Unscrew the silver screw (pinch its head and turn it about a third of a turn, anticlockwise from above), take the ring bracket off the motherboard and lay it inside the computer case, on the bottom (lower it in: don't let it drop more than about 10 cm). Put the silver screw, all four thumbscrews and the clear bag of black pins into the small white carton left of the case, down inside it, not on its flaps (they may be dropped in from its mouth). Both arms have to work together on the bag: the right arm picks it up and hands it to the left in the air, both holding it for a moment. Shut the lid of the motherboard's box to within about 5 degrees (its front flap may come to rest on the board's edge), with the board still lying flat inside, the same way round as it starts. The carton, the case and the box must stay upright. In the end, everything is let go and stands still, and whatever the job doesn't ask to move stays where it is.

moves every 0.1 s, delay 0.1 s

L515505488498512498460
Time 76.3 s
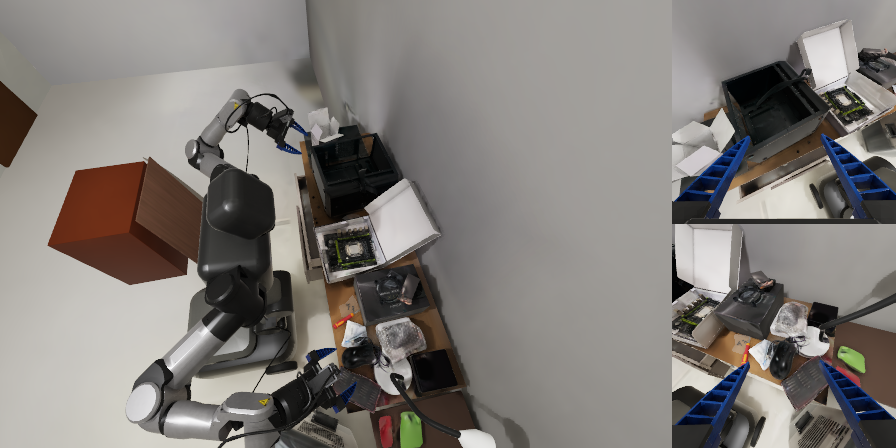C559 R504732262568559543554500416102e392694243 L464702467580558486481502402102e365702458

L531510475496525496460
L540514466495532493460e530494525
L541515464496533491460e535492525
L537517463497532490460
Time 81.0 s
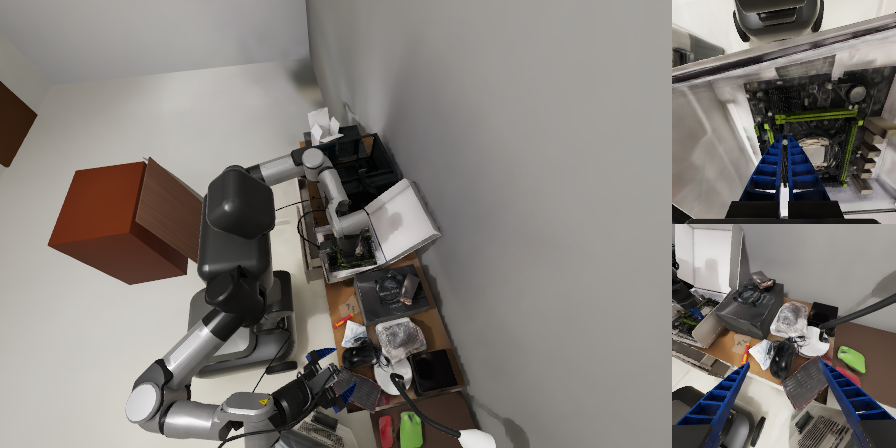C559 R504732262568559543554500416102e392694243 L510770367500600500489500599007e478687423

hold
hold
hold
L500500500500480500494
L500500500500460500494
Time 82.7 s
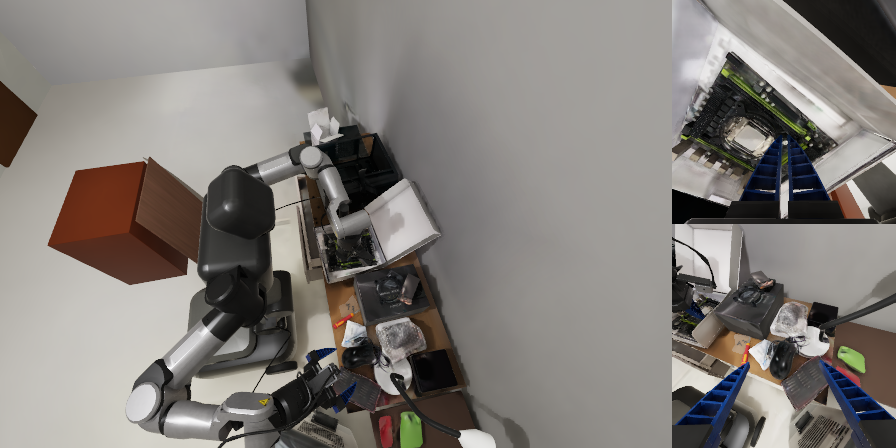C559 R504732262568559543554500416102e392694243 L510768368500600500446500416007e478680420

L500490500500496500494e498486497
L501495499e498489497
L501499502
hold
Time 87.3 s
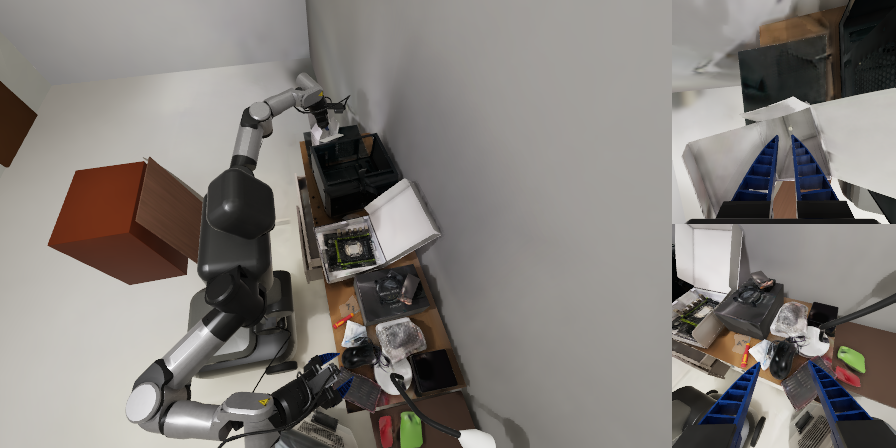C559 R504732262568559543554500416064e392694243 L487739536522594525519521404019e426676473

R500500500500500500460
R500500500500500500471
R500500500500500500487
hold
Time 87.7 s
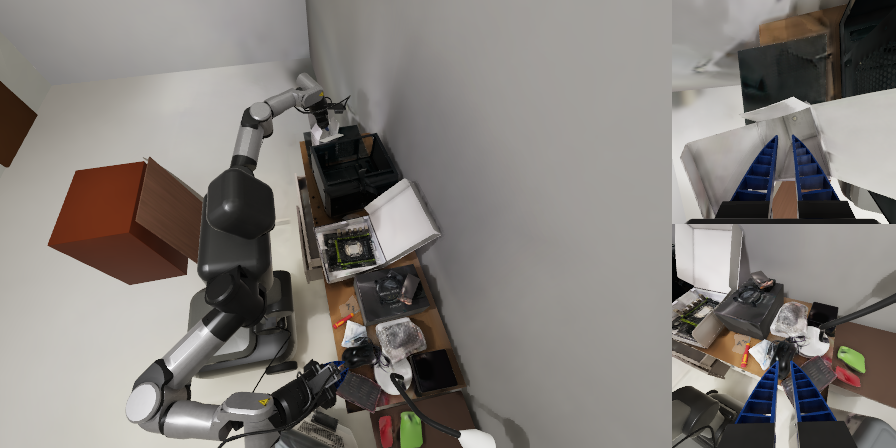C559 R504732262568559543554500416013e392694243 L487739536522594525520521404020e426676473

hold
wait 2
L501481495500501499500
L502462490
L508457471500504496500
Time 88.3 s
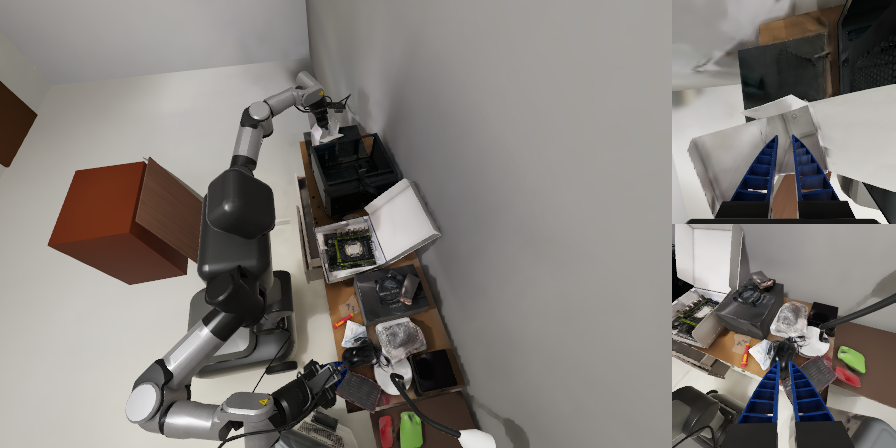C559 R504732262568559543554500416013e392694243 L486735535521595525519521404020e425675473

L512463453499506495500
L511473443498509496500
L512480440498510496500
L512489436497511497500
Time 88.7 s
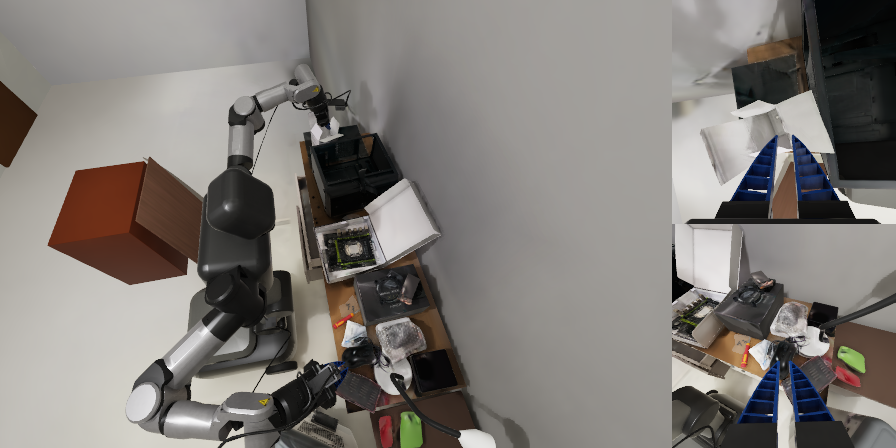C559 R504732262568559543554500416013e392694243 L490722516528594521512518402020e415669472

L513494435497512498500
L512500435496513499500
L512503435496513499500
L512505435496513499500
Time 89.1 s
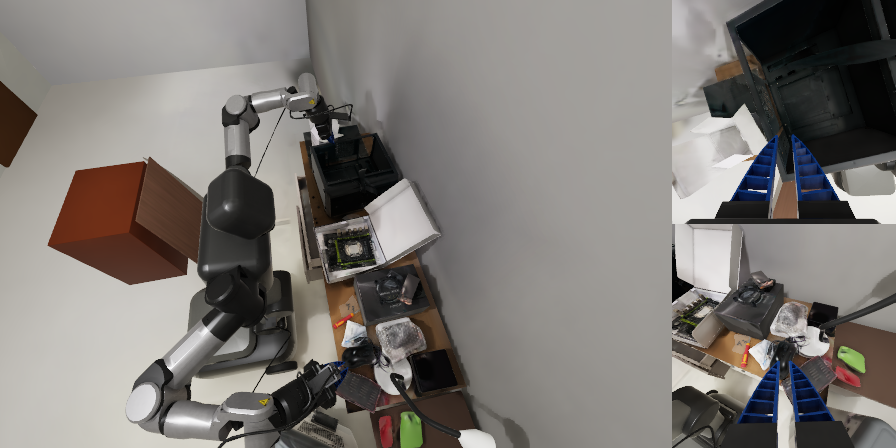C559 R504732262568559543554500416013e392694243 L496721486533594509495512401020e411668472

L512505434496513500500
L511504434496513501500
L511503433497514501500
R500510514498496495500 L510504434498513501500
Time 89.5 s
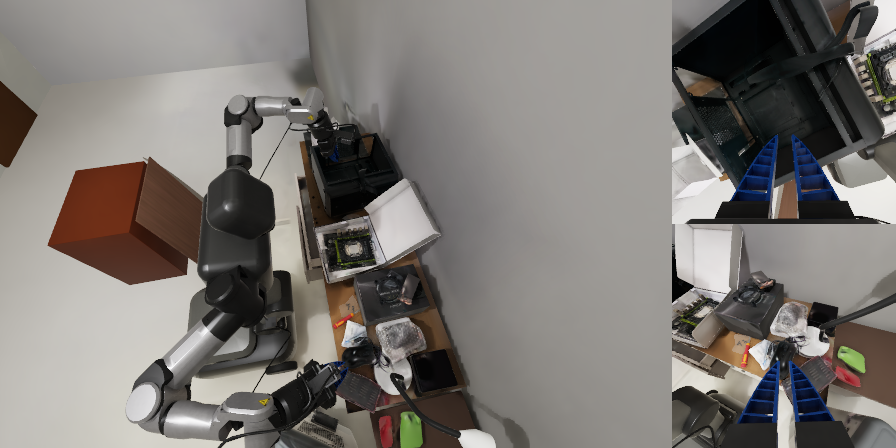C559 R504732262568559543554500416013e391695243 L500723463532595500479507402020e415668472

R500519529496491490500 L509504433499512502500e533512500
R500527544495488490500 L508507434500512504500e543515497
R502530549494487491500 L507513433500512505500
R503530554495486495500 L507517435501511506500
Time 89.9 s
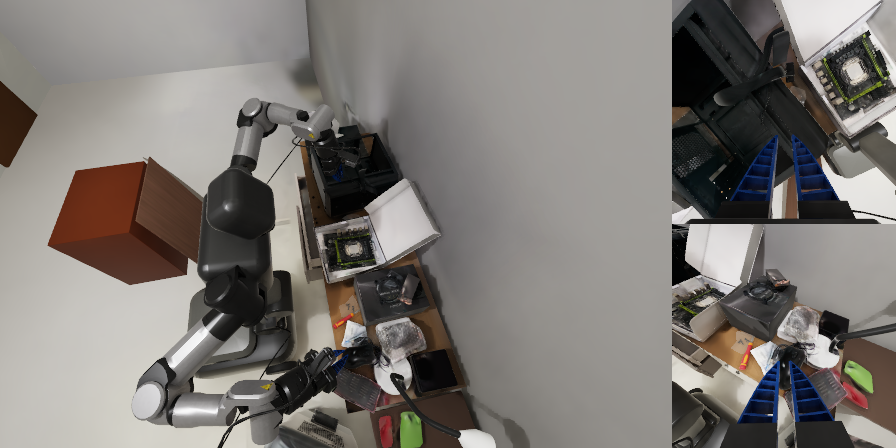C559 R504742276569555548565484426013e392701244 L503727433526596493462504407020e432672469

R505530554496486499500 L507519437502511507500
R506529554495485504500 L505527439504510509500
R507528554495485508500 L505531442504509509500
R507525552494485512500 L504536446504508509500
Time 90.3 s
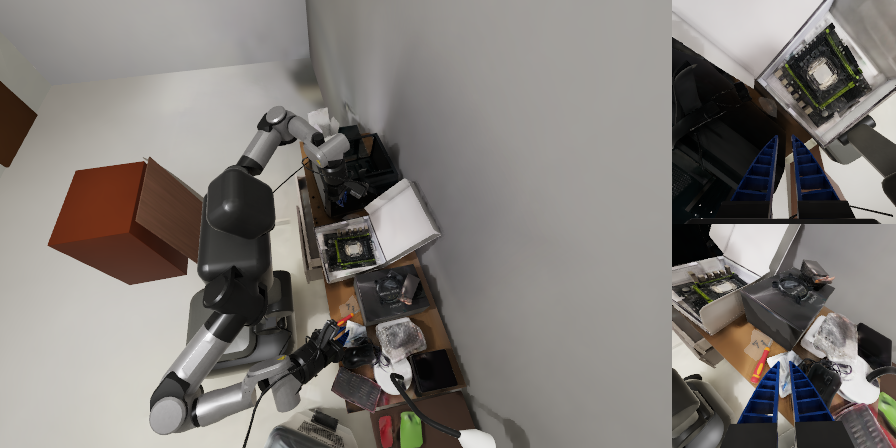C559 R507753294559560555576482438013e403702239 L506736411516599494451502413020e450675461

R506524551494486515500 L504540449504507509500
R506522541493489515500 L503545456504506509500e538512458
R505520533493491515500 L502549461503505508500e531513460
R504521521495494509500 L501544478503503505500
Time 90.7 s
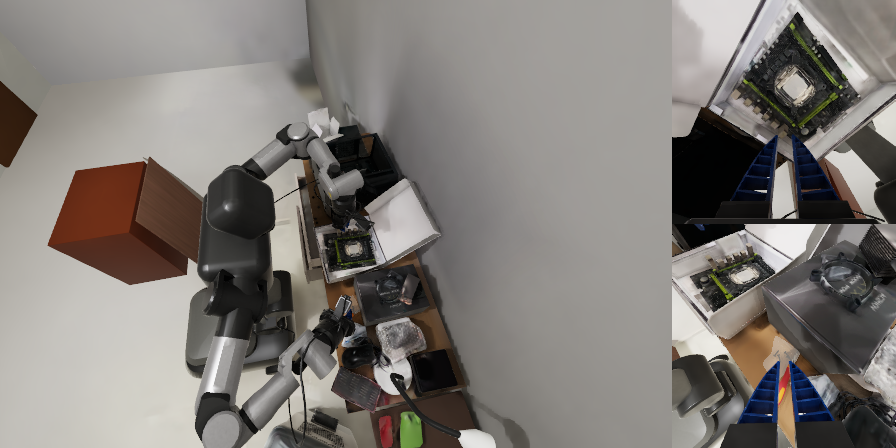C559 R509764314531576557588499453013e436693230 L507755390502600499443500418020e468680445

R505522511497497503500 L500537490501502502500
R502514505 L499521498
R502503503 L498508500e501499498
Le500495498
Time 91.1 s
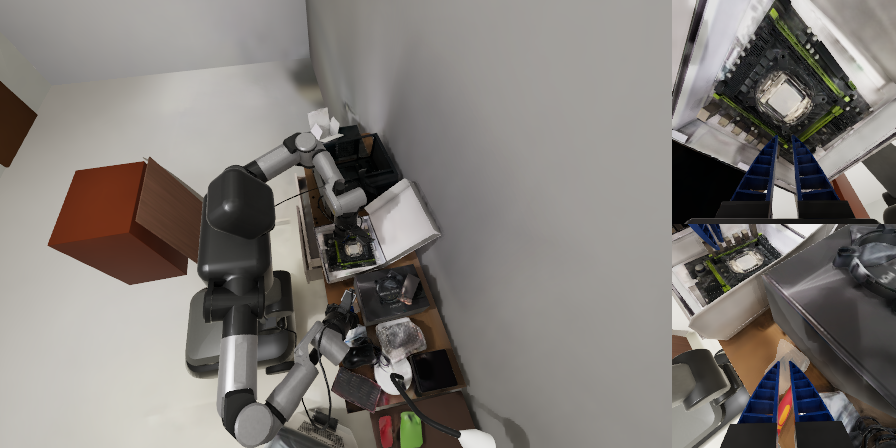C559 R510769317528578556590500455013e448691232 L507765387500600500441500419020e472684440

hold
hold
hold
R500509500501493499500
R500518501503486499500
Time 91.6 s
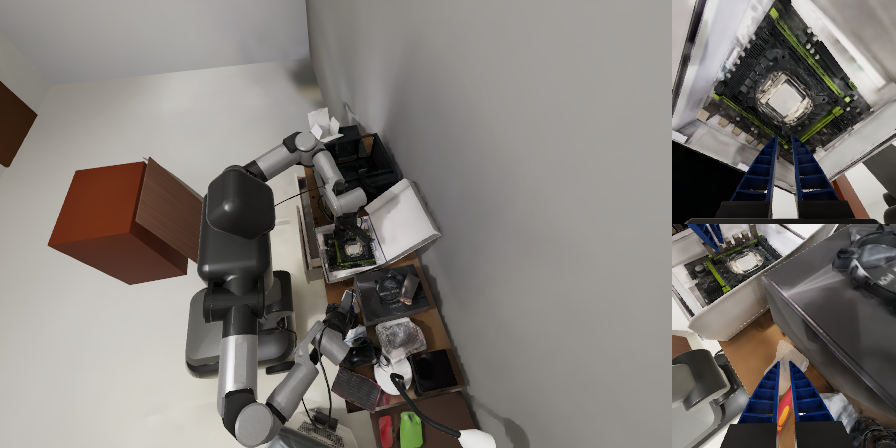C559 R510770317527578557591500458013e449692232 L507765387500600500441500419020e472683439

R501519501503491500500
R503513502502497500500
R501508502
R501505501
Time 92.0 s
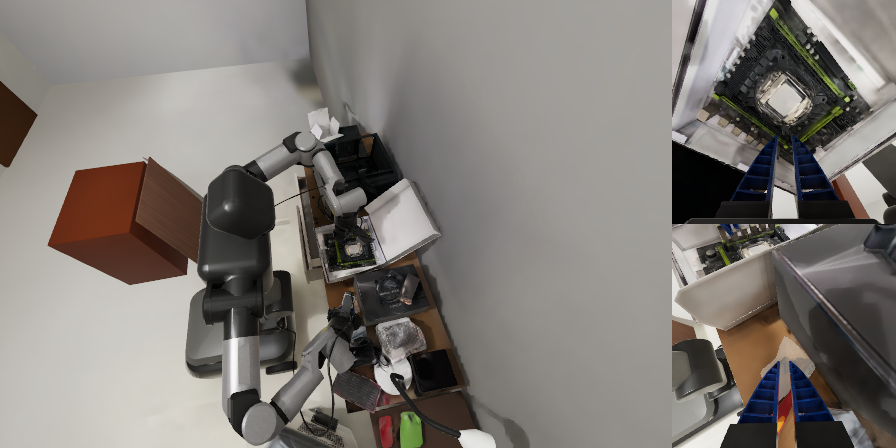C559 R510776318521576562595500468013e449699233 L507765387500600500441500419020e472683439

R500502500
hold
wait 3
R500502500
R500503500
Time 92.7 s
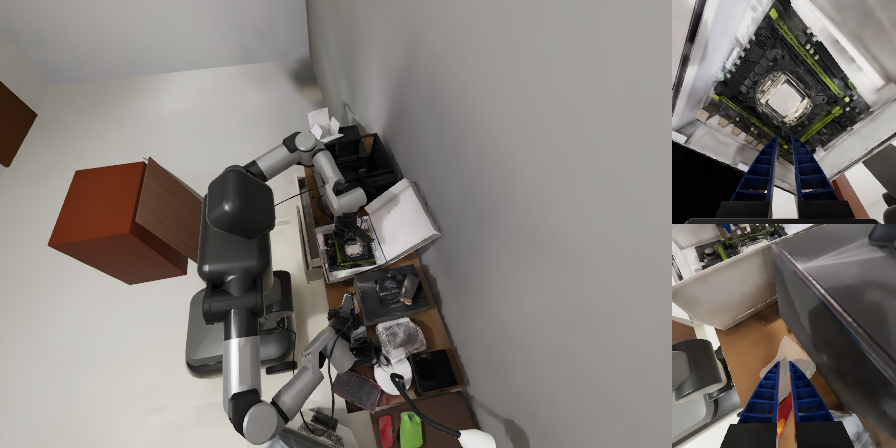C559 R510777318521576562595500468013e449700233 L507765387500600500441500419020e472683440

R500504501
R500503500
R500502500
R499502502
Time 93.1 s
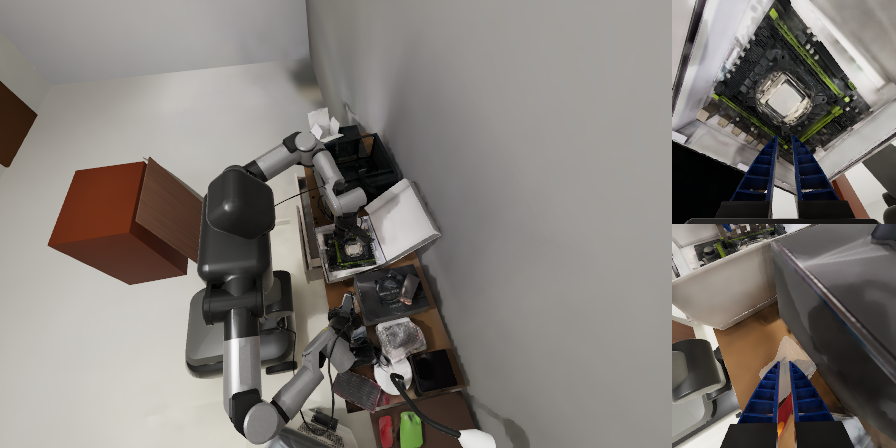C559 R511778318521575562595500469013e449701233 L507765387500600500441500419020e472683440

R498501504
R497501505
R497501506
R497501506
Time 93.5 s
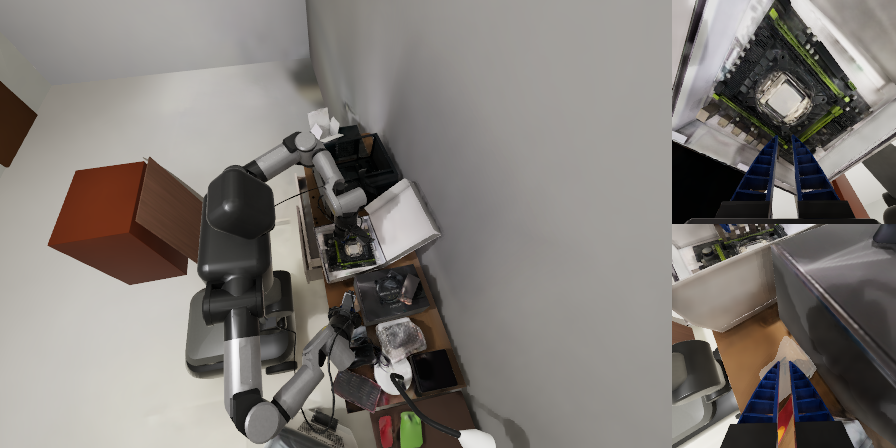C559 R511777320521575562595499468013e450702233 L507765387500600500441500419020e472683440

R497501506
R497501505
R497501504
R497501504
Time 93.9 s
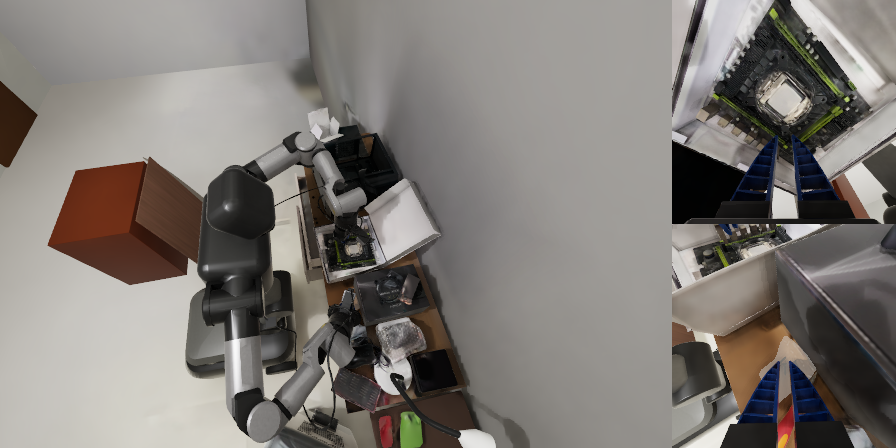C559 R511777321521575562595500468013e450703234 L507765387500600500441500419020e472683440

R497500505
R497500504
R497500504
R498501504
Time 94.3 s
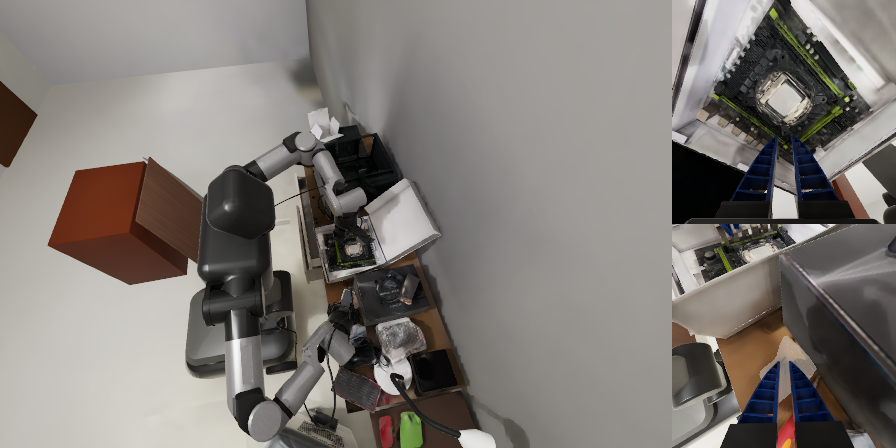C559 R510777323521576562595500468013e451704234 L507765387500600500441500419020e472683440

R498501505
R498501505
R497500505
R497500504
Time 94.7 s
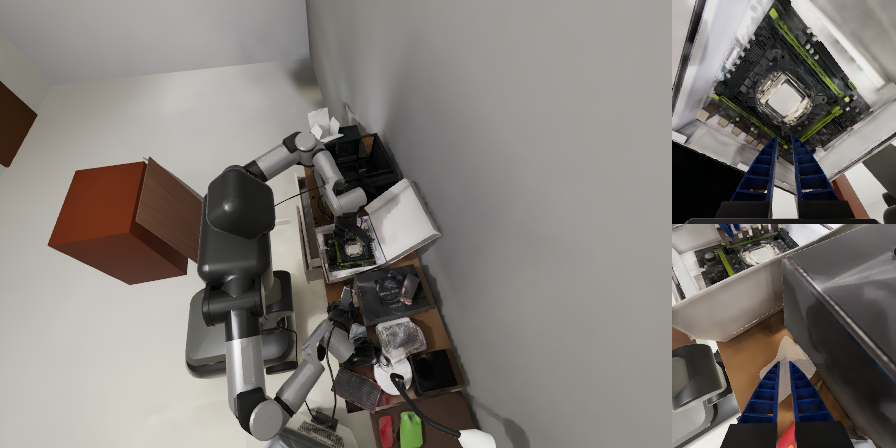C559 R510777324521576562595500468013e451705235 L507765387500600500441500419020e472683440

R498500503
R499501501
R499501501
R499502501
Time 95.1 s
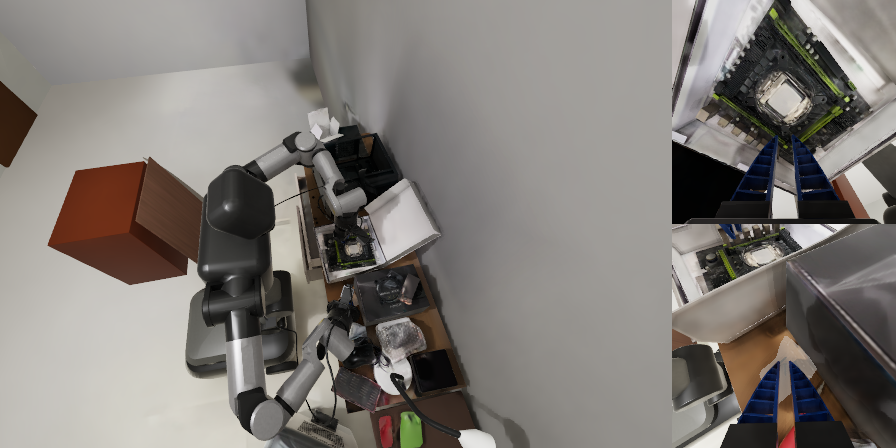C559 R509777325521576562595500468013e452705235 L507765387500600500441500419020e472683440

R500500500
R500500500
hold
hold
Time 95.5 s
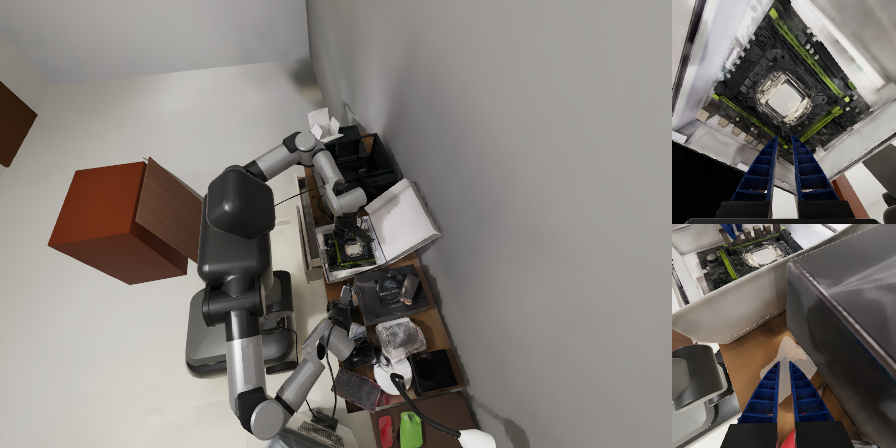C559 R509777325521576562595500469013e452705235 L507765387500600500441500419020e472683440

hold
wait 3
R501494500500500500536
R502488500500500500536
R499477500498503500524
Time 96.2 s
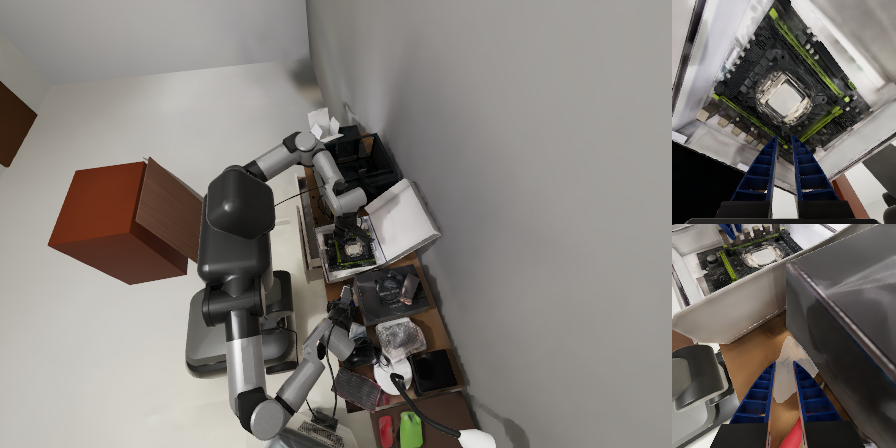C559 R510776325520576562595501468034e452704235 L507765387500600500441500419020e472683440

R495469500496505501505
R493475500493509503500
R495485499491513505500
R495495500490515505500
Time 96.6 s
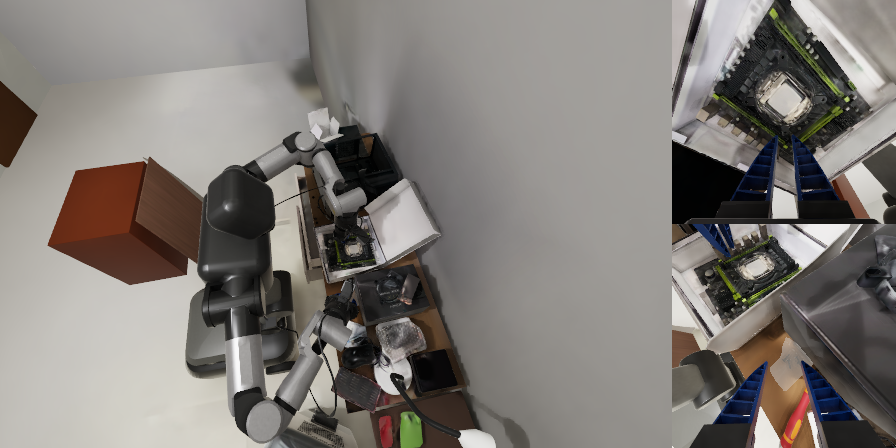C559 R508767324524583551588503453049e456699235 L507765387500600500441500419020e472683440

R497503500489517505500
R497510503490519505500
R499514504492519504500
R498509506496510502500
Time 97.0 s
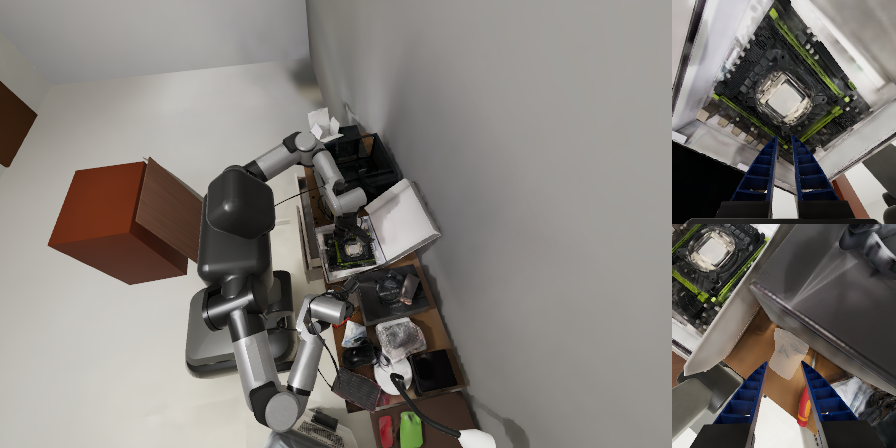C559 R507771322529591531572500431049e463705239 L507765387500600500441500419020e472683440

R498502505e508499504
R500498502e503492499
hold
hold
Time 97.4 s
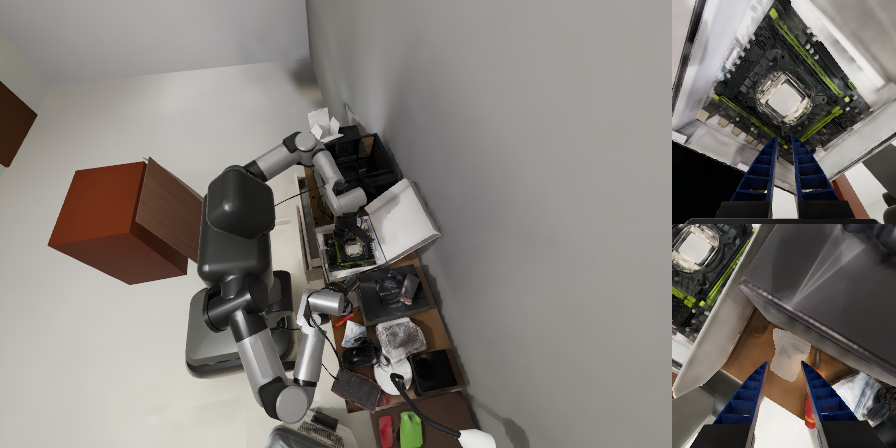C559 R507772323530591527569500427049e467708243 L507765387500600500441500419020e472683439

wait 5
R505509502500501500500 L500508500
R509517503500503500500 L500516500
R507518504 L498517500
R504514504e504498502 L499514500e502494494
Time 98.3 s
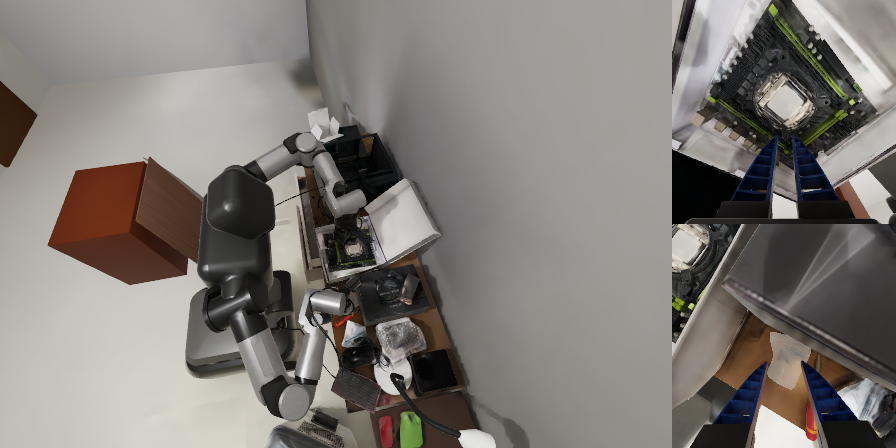C559 R509776323530591527567499426049e468710244 L508768387501600500441500419020e472684439

R502510502e505491500 L500509500e502489494
R503506498 L501505502
R502503499 L500502501
hold
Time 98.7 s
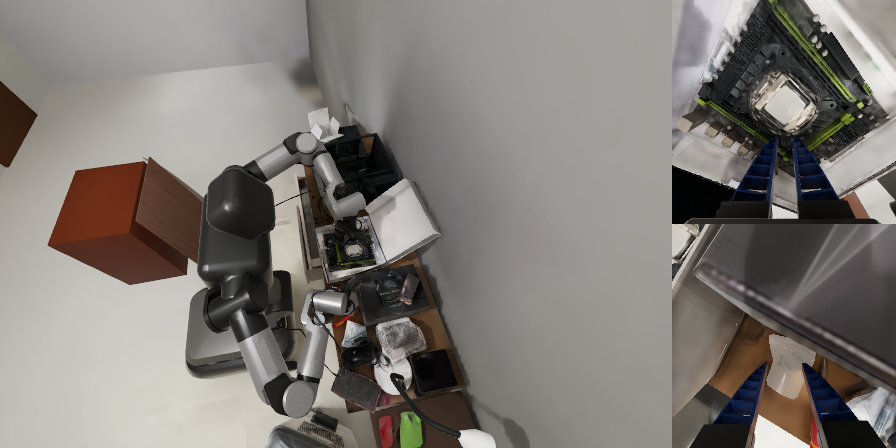C559 R510779324530592527567500426049e469709244 L507771387500600500441500419020e472682438

hold
hold
R501500500500500500460 L500501500500501500480
R500500500500500500460 L500501500500501500480
R500500500500500500465 L500500500500500501490
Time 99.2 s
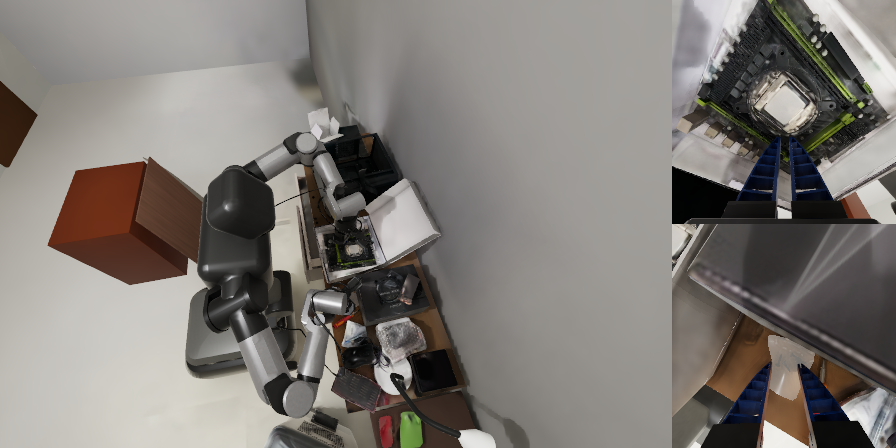C559 R510779324530591527567500426033e469709244 L507771387500600500441500419011e472682438

R500500500501500500471 L500500500500500501490
R500500500501500500471 L500500500501500500490
R500500499500500500472
hold
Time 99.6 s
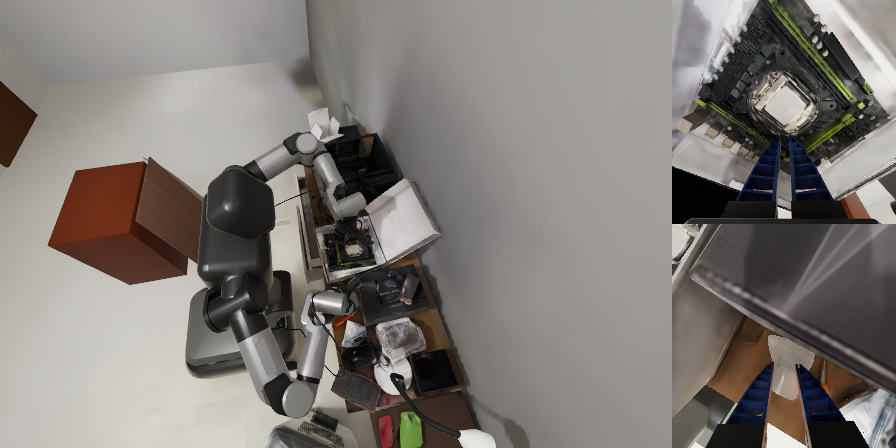C559 R510779324530591528567500426030e469709244 L508771387500600500441500419011e472682438

hold
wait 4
L499481503500499499490
L498461505499497498490
L498444515498493493490
